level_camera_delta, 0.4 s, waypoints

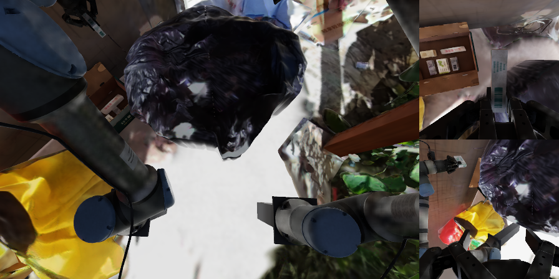R 113 313 446, -71 70 -8, 70 71 -4, 87. L -468 584 646, 6 99 15, 75 -14 65, 22. Camera 1183, -2 96 28, 100 2 0

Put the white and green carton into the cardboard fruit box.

R500500500500500500501 L459624518497496502499
